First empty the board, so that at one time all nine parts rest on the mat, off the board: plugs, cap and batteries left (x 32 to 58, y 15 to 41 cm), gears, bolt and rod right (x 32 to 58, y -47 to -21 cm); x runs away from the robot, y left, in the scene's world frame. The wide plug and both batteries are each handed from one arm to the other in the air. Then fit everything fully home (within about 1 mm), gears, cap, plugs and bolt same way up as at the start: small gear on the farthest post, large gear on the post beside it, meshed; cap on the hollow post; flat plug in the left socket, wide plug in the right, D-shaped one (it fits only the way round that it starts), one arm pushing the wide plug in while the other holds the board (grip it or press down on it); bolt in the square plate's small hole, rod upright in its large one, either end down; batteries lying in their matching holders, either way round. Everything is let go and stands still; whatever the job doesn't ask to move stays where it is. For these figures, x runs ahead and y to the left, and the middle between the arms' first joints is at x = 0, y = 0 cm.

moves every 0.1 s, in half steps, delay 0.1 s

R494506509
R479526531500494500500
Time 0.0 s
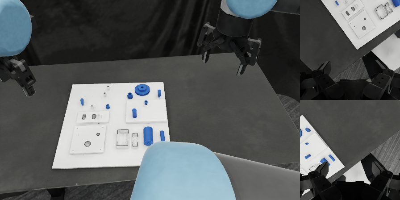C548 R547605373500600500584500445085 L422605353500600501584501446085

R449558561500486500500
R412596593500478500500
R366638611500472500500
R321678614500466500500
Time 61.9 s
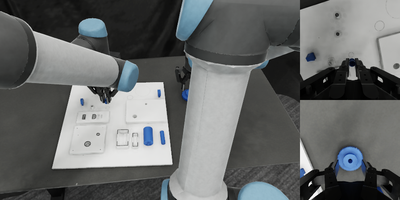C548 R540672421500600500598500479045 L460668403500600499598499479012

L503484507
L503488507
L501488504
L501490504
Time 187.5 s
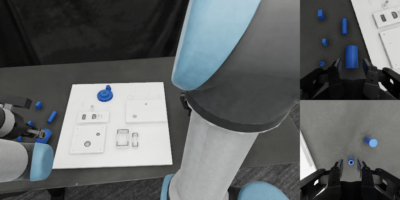C548 R542670385500600501598500478029 L408666362510591541598499478044

R501504494
R501502496
hold
hold
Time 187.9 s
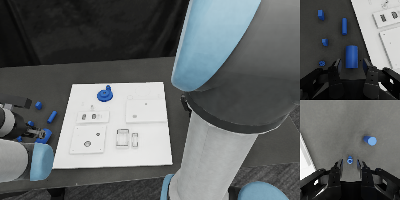C548 R542670384500600500598500478029 L408666362510591541598499478044

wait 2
R500510502
R500530502
R500540500
R498538500
R498528500
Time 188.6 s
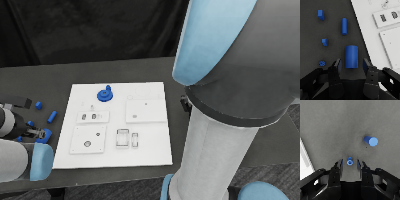C548 R542673385500600501598500478029 L408666362510591541598499478044

R498516500
R498510500
R498506498
R498504498
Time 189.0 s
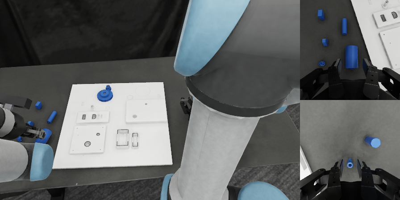C548 R542675385500600501598500478029 L408666362510591541598499478044

hold
hold
hold
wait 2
R500500500500500500484
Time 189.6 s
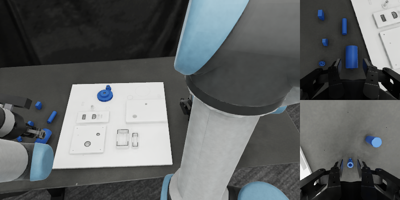C548 R542676384500600500598500478029 L408666362510591541598499478044

R500500500500500500484
R500500500500500500470
R500500500500500500470
R500500500500500500478
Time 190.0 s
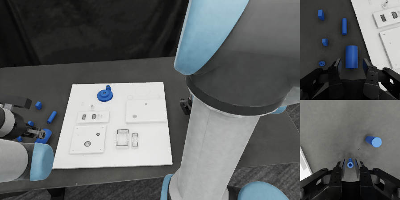C548 R542676384500600500598500478018 L408666362510591541598499478044

R500500500500500500487
R500500500500500500489
R500500500500500500489
R500500500500500500489
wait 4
R500488500
R500476500
R500464500
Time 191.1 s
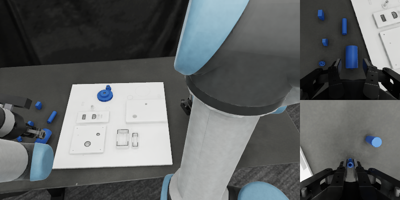C548 R542675384500600500598500478011 L408666362510591541598499478044

R500456502
R502462502
R502472502
R502482502
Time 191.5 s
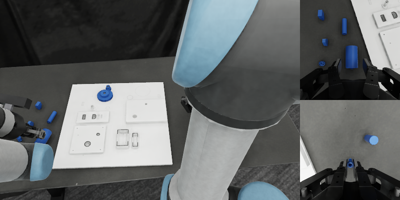C548 R542671384500600500598500478011 L408666362510591541598499478044

R502488502
R501492504
R501494504
R502498502
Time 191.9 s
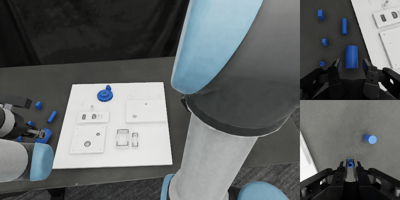C548 R542670384500600500598500478011 L408666362510591541598499478044

hold
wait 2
R489500504
R462498512496500501490
R419494523494500501490
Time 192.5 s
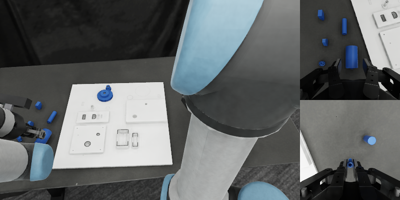C548 R542669384500600501598500478011 L408666362510591541598499478044

R365492532488500500490
R308488533484500499490
R257488522483500495490
R297492511485500495490
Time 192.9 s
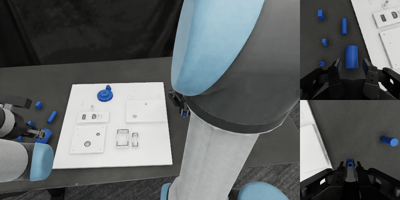C548 R528668388499600497598500478011 L408666362510591541598499478044

R268492492485500493490
R246494468484500489490
R294496468488500490490
R272498444488500488490
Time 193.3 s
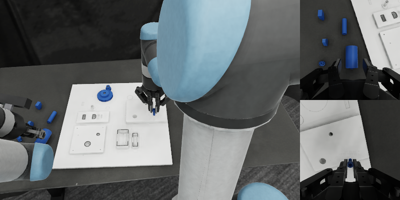C548 R500667389502600490598496478011 L408666362510591541598499478044

R266500420488498486490
R265502402488498484490
R317504417492498487490
R341504417494500487490
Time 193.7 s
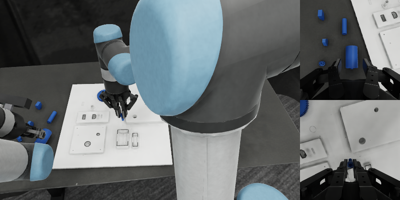C548 R473666381507599486597490479011 L408666362510591541598499478044

R386506432495500491490
R423506451497500493490
R453504468
R475504482
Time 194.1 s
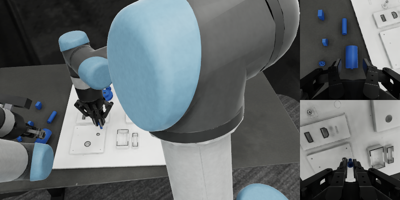C548 R457666373511598484597486480011 L408666362510591541598499478044

R488504490
R493504493
R497504495
R499504496
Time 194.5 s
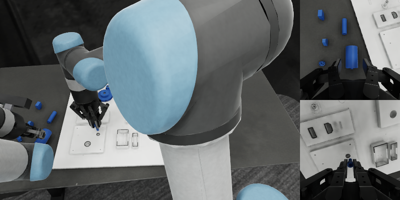C548 R455666372512598484597485480011 L408666362510591541598499478044

R498504498
hold
hold
hold
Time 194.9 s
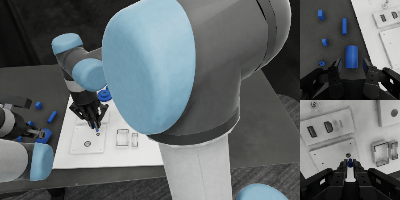C548 R455667371512598483597485480011 L408666362510591541598499478044

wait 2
R502504500
R502508500
R502512500
R502514498
R502516498
R502516498
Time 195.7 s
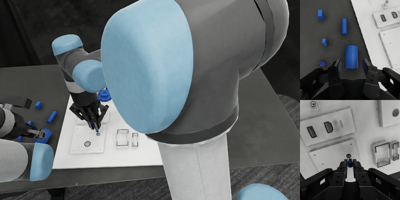C548 R455668371512598484597485480011 L408666362510591541598499478044

R502514498
R502514498
R500514498
R500514498
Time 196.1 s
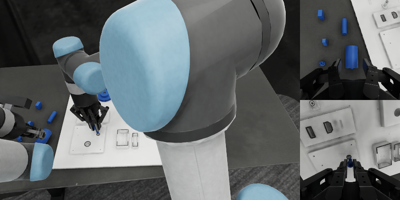C548 R455669371512598484597485480011 L408666362510591541598499478044

R502512500
R502510498
R502510498
R502508498
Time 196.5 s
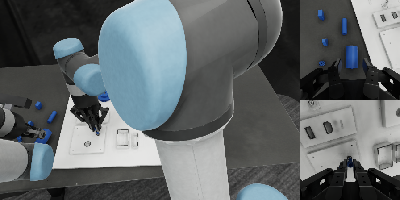C548 R455671371512598484597485480011 L408666362510591541598499478044

R502508498
R502508498
R502508498
R502508500
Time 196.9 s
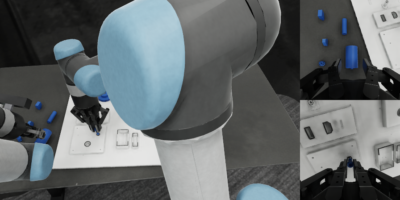C548 R455671371512598484597485480011 L408666362510591541598499478044

R502508500
R500506500
R500506500
R500504502
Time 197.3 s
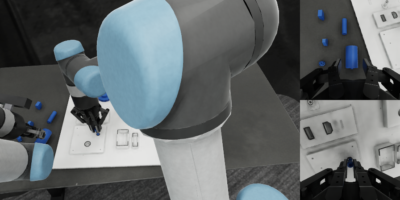C548 R455672371512598484597485480011 L408666362510591541598499478044

R500504502
R500504502
R499504504
R500504502
R500504500
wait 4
R500502500506500503490
R502502498509500508490
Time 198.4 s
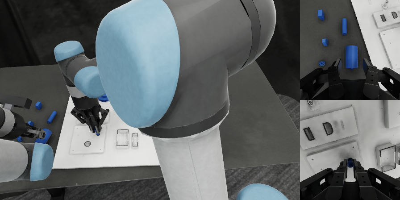C548 R454673372512598483597485480011 L408666362510591541598499478044

R502502498514500511490
R502500498518500513490
R503500496520500513490
R503500496520500513490
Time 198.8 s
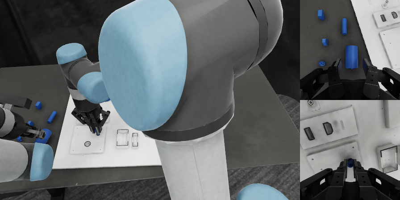C548 R455673371509599488597489479011 L408666362510591541598499478044

R503500496520500515490
R503500496520500515490
R502500498516500513490
R502502498511500508490
